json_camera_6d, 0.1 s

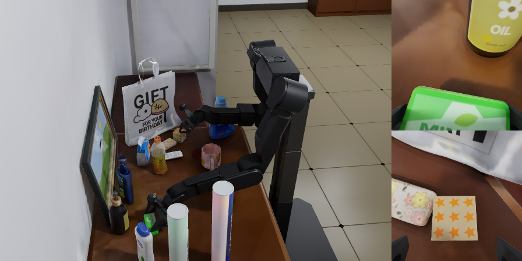R -59 -17 2186, -57 46 68, 46 -51 73, 81. L -192 382 1693, -71 70 7, -43 -50 75, 87. Camera 1312, 0 -83 -56
{"right": {"position": [-0.059, -0.017, 2.186], "rotation": [-0.677, -0.731, -0.082, 0.461, -0.508, 0.728], "gripper": 0.081}, "left": {"position": [-0.192, 0.382, 1.693], "rotation": [-0.561, -0.500, -0.660, -0.432, -0.504, 0.748], "gripper": 0.087}}

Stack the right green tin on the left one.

{"right": {"position": [-0.066, -0.012, 2.196], "rotation": [-0.679, -0.729, -0.083, 0.456, -0.508, 0.731], "gripper": 0.082}, "left": {"position": [-0.189, 0.383, 1.694], "rotation": [-0.556, -0.493, -0.669, -0.449, -0.499, 0.741], "gripper": 0.046}}
